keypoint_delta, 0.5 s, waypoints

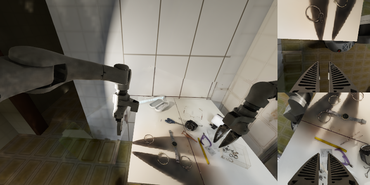R 443 565 369, -28 95 -11, -31 2 95, 25. L -109 550 434, -10 97 -22, -2 -23 -97, 29. Base. Camera 648, 0 54 84, 100 -1 0

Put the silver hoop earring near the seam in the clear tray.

R400522527458467456434463455 L500500500500499496500501504 B500500500
